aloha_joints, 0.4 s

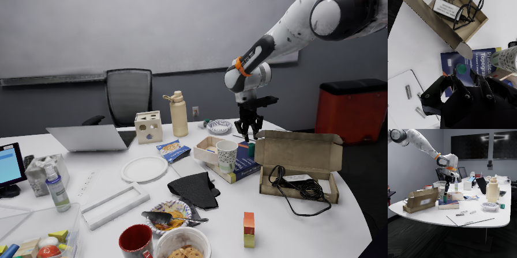R joints -7 53 -3 -78 2 119 -2, 661 -104 126, -22 4 -97, 16 99 0, 43. Camera 21 593 607, 77 -49 -41, -56 -82 -8
[-0.125, 0.925, -0.044, -1.362, 0.037, 2.071, -0.030, 0.49]

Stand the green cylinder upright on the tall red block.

[-0.129, 0.927, -0.037, -1.373, 0.034, 2.076, -0.028, 0.49]
